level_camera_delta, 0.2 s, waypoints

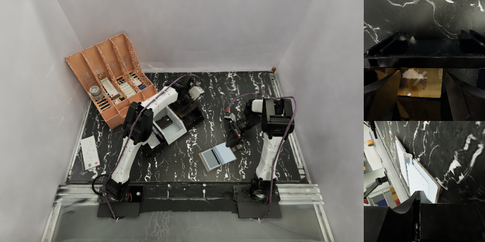R 212 935 422, -80 52 -31, 47 85 23, 0. L -7 925 627, 26 92 29, 59 9 -80, 66. Camera 962, -2 86 51, 100 2 0

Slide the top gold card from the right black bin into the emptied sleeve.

R501502498499500500500 L499506499499499500499
